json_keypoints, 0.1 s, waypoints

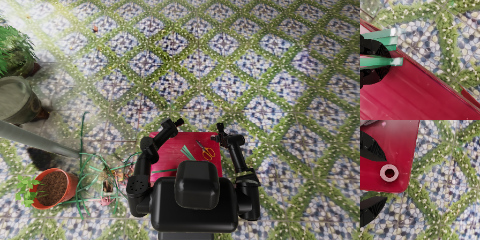R 468 -250 55, 39 7 -92, 17 -98 0, 67. L 498 124 14, 6 -7 -100, -81 -59 -1, 13. Camera 28 57 1399, 41 0 -91, 1 -100 0
{"right": {"points": [421.7, -257.7, 165.5, 460.4, -206.8, 55.0, 475.6, -292.6, 55.1]}, "left": {"points": [490.7, 132.9, 133.9, 485.1, 114.8, 14.2, 511.5, 134.1, 14.6]}}

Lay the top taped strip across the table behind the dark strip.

{"right": {"points": [404.6, -272.2, 175.8, 446.3, -220.2, 66.7, 462.4, -306.8, 67.1]}, "left": {"points": [488.7, 135.9, 132.3, 487.3, 122.0, 12.7, 503.4, 133.9, 12.8]}}
